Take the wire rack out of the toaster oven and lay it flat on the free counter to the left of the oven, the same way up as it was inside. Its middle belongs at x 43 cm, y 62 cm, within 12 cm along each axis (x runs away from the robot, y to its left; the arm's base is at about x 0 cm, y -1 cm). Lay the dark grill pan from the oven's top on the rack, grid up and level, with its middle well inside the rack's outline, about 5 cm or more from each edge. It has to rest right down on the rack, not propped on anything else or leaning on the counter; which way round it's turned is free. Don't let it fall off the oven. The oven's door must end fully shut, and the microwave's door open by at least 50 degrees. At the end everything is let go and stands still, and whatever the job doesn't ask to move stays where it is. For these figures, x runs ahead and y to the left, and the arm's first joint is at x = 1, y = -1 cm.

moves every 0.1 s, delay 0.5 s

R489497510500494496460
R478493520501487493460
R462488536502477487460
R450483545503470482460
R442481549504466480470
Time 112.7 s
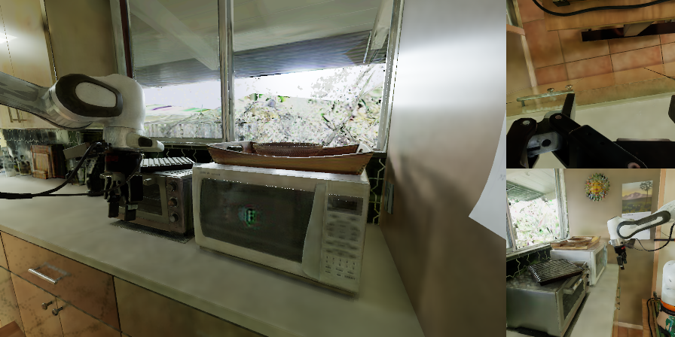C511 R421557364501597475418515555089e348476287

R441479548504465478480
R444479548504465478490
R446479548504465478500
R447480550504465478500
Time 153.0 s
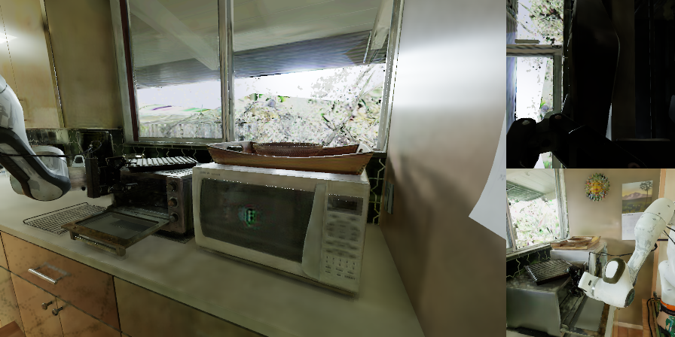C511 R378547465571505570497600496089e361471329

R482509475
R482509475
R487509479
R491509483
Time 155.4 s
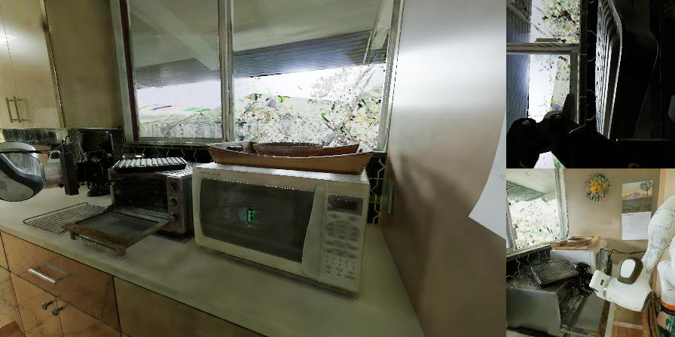C511 R368539456572500569500600500089e357470320

R496502507
R497502506500500501460
R497503506500500501460
R497503506500501501460
R497503506500501501460
R497503506499500501460
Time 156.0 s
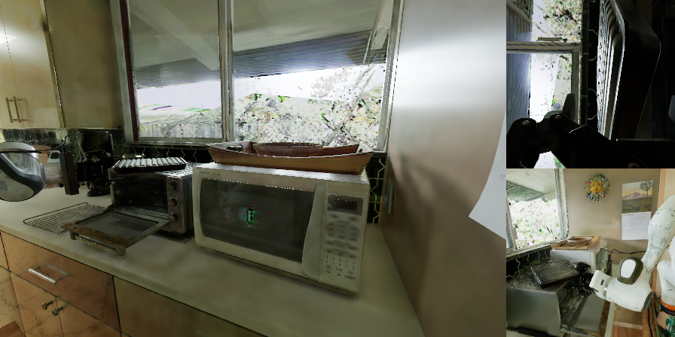C511 R367538456572499570501600501089e357470320

R498502506499500501460
R499501504500500501460
R500500502500500501464
R500500501500500500469
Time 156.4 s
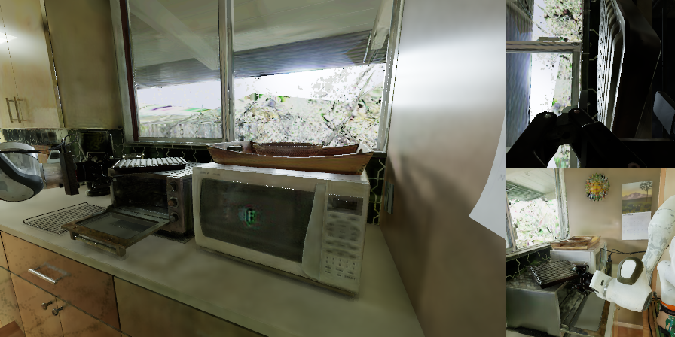C511 R367538456572499570501600501062e357470320

R500500500500500500469
R500500500500500500469
hold
hold
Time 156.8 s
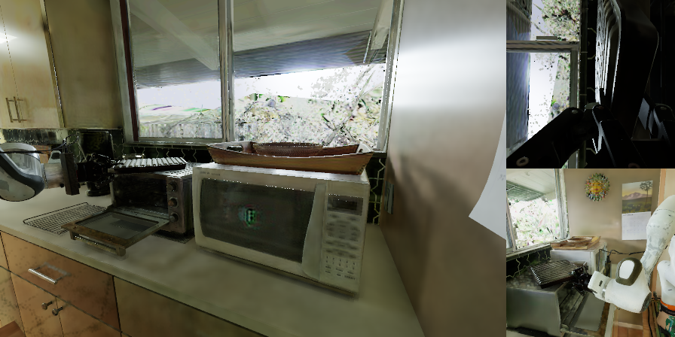C511 R367539457572500570500600500032e358470322

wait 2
R498491498
R496482495
R494476494
R494471492
R496473492
R498476492
R499480492
R500483493
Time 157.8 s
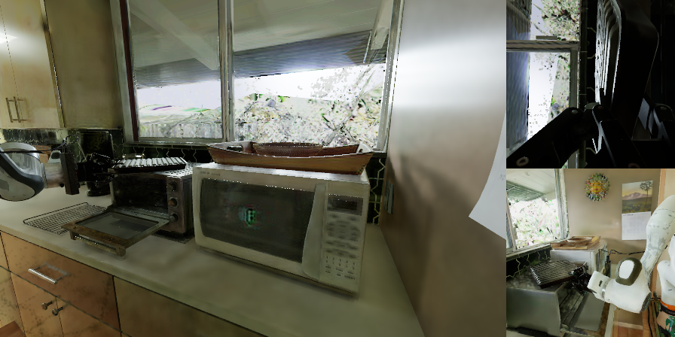C511 R366539458572500570500600500032e358470322

R500484493
R500484493
R500485493
R500489494
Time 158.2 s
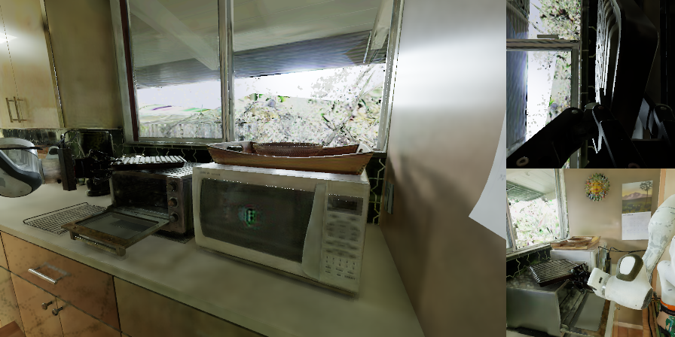C511 R365536458572501570499600499032e357470320

R500495495
R501500496
R502504498
R502504499
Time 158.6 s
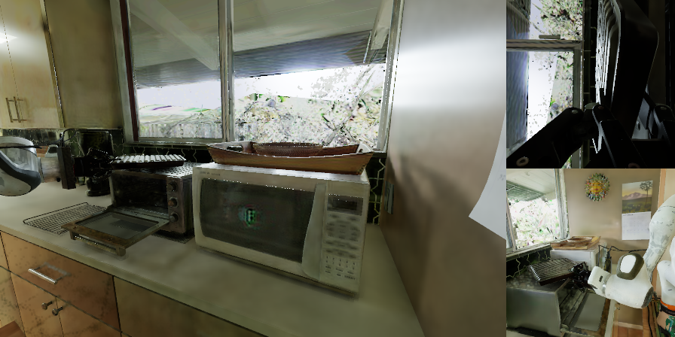C511 R365534457572501569500600500032e357470318

R502503501
R501501502
hold
hold
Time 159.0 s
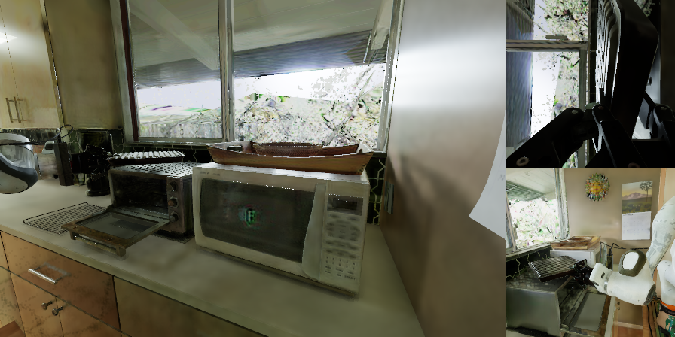C511 R364531456572499570500600501032e356470315

R499500502
R499500502
R499500502
hold
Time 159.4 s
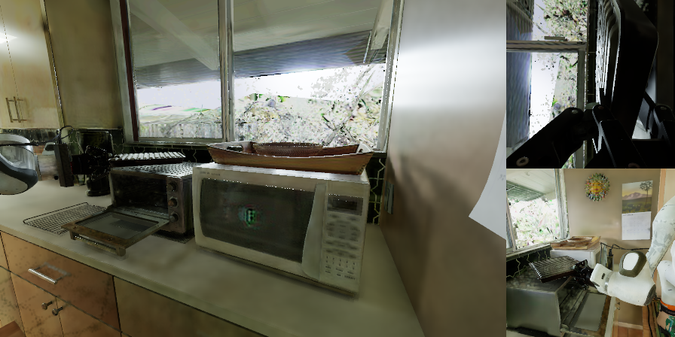C511 R365532455572500569501600500032e356470315

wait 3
R484500500500496501490
R469499498500493500490
R444498495500487500490
R426495491501483499490
R411493489501480499490
R405491487501478499490
R406490489501477499490
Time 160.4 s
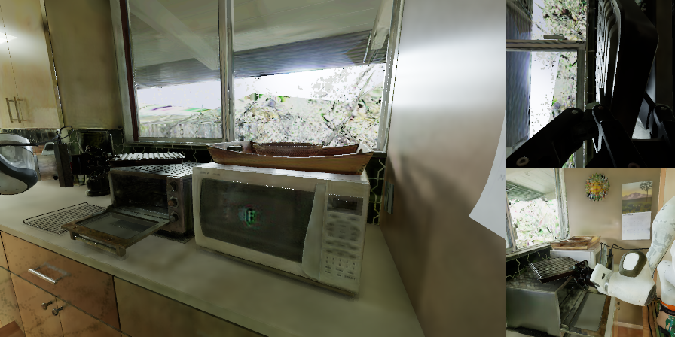C511 R363532455571500570500600500032e356470315

R408490492501476500490
R413490497500476500490
R416491500499477501490
R420496503498477501490
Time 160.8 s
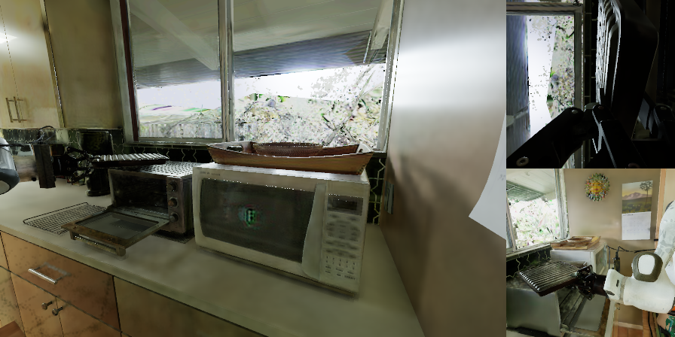C511 R342533454558502581499600499032e356470313

R423501506497478502490
R433518509496481503490
R443533511495484503490
R459556513494489504490
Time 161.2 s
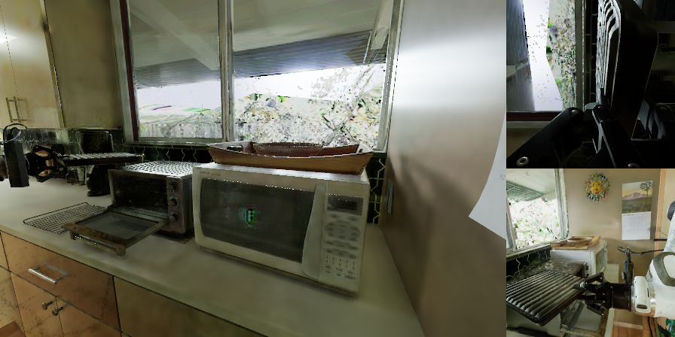C511 R313531451536503593499600498032e355470310

R470572514493493504490
R481585514493496505490
R487589514493499505490
R490586513494500505490
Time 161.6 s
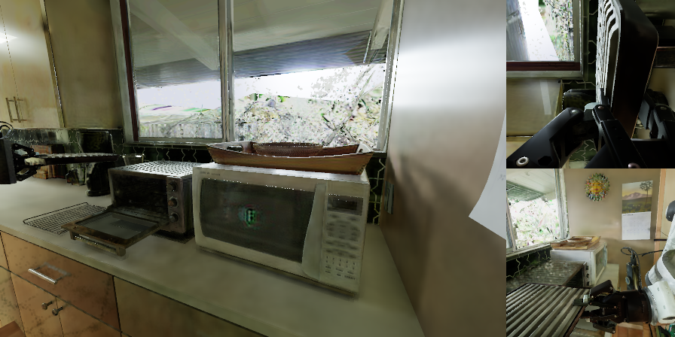C511 R292531451514505599499600495032e355470314

R491581512495501504490
R491567510496501504490
R492555509498501503490
R493541507
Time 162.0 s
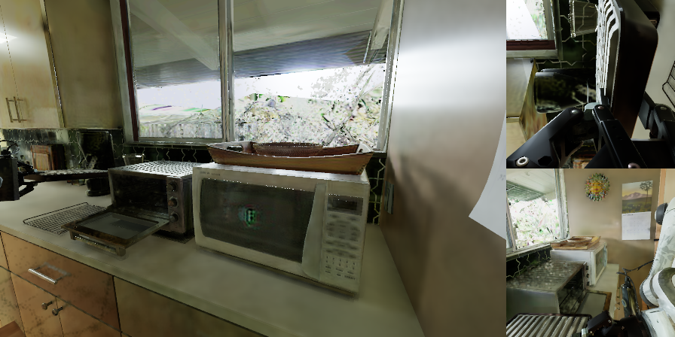C511 R285551454506513599497599487032e354472329

R493531506
R494524504
R494521502
R495513501
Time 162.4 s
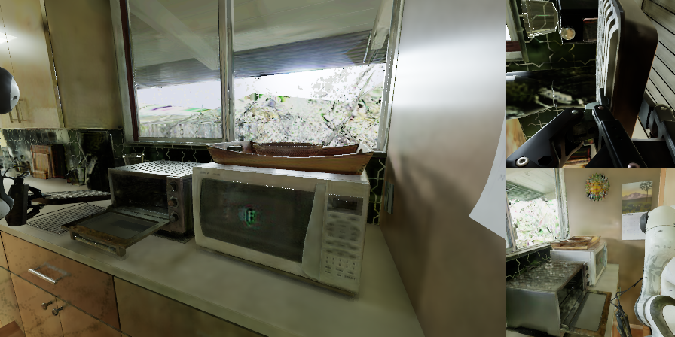C511 R284576456505520598494598480032e353478348

R496507501
R497508502494500504517
R499511503487500507517
R500518504478500510517
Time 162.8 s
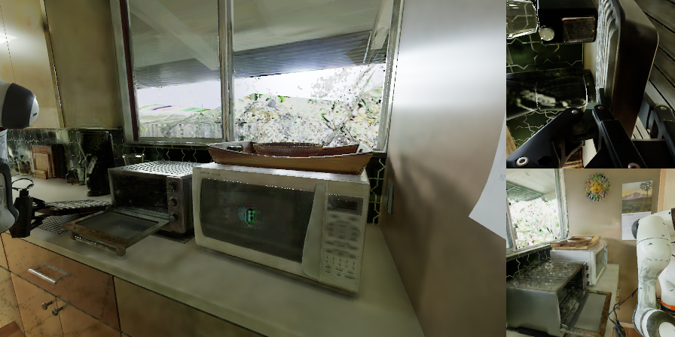C511 R284587457505522597494597479032e352484358

R504521504471501511509
R505518501473501510512
R503515498476501509511
R498510484484501506511
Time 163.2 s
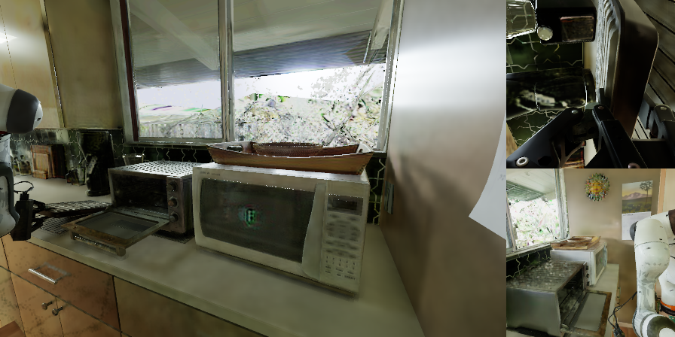C511 R283589458505522597492597479036e352486360

R493508471490500503500
R490498459494500501500
R490490451496500500500
R495483453
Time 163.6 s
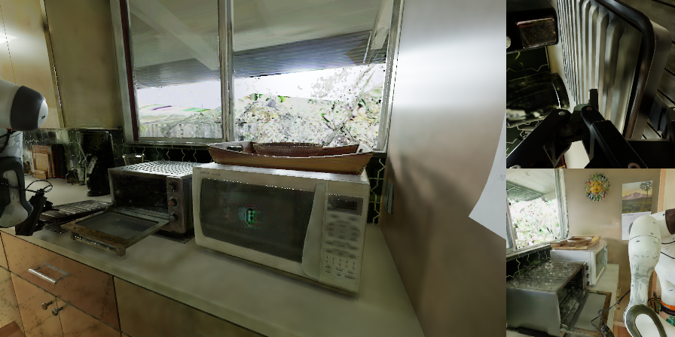C511 R284595461501544590483588457054e356485360

R500482456
R505489466
R507497475497500499500
R508503482497500499500
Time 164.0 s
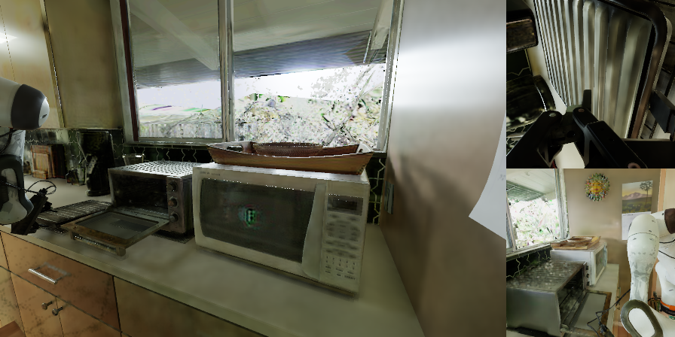C511 R281596457499553585479583449061e357483358

R507508485496500499500
R507509486496501499500
R506510487496501500500
R505507490497501500500
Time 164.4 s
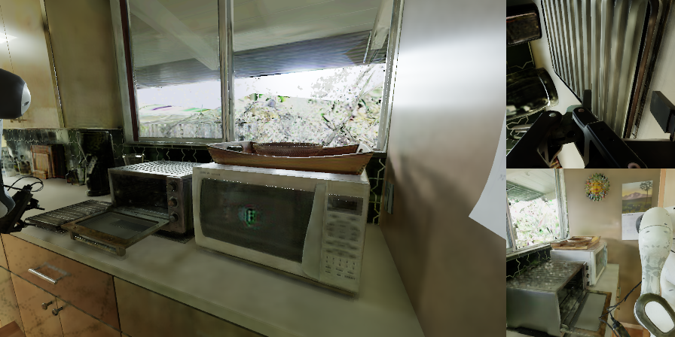C511 R278590449499552586479583449061e355479350

R503503493
R502500496
hold
hold
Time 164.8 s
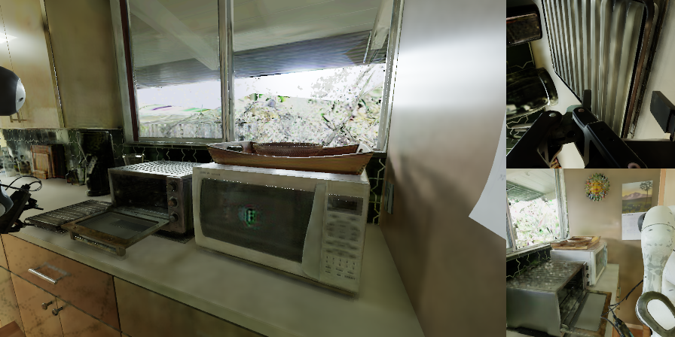C511 R279590447499552585479583449061e355478348

hold
hold
hold
hold
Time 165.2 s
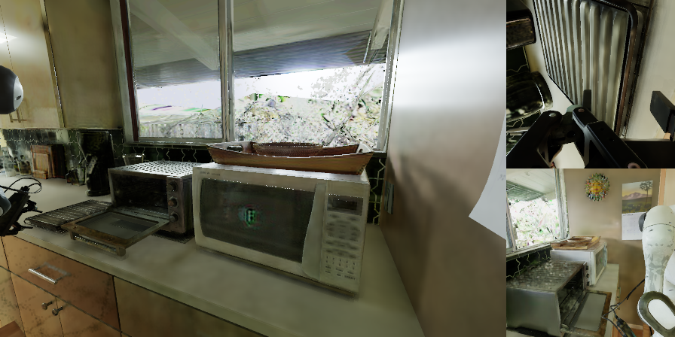C511 R280591444500554584479582447061e355477347

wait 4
R511502494499505496460
R523504486499511493460
R534504479499516489460
R541502473500519487460
R534499477501515488463
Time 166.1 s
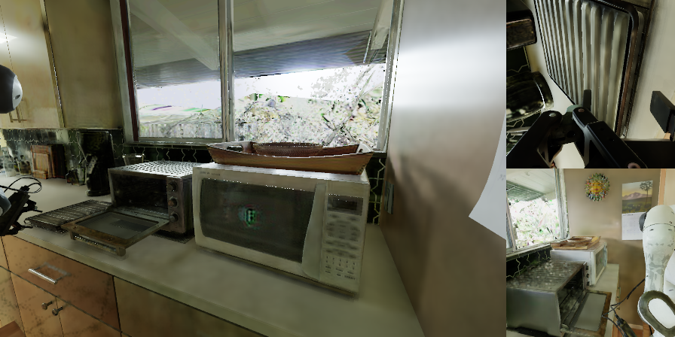C511 R280591444500554584479582447061e355477347

R535497476502516488473
R539497476502517487483
R534497480501515488493
R534498478501515488500
